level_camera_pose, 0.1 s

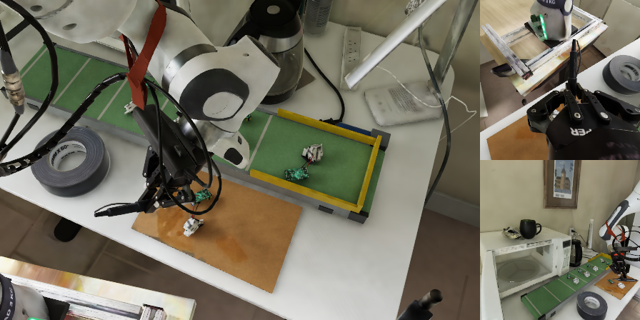R -163 703 344, -58 72 -38, -55 0 83, 19. Camera 818, 0 85 53, 100 0 0
R459676336442572462445500583019

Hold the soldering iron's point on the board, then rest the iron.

R460680336443573462445499583000
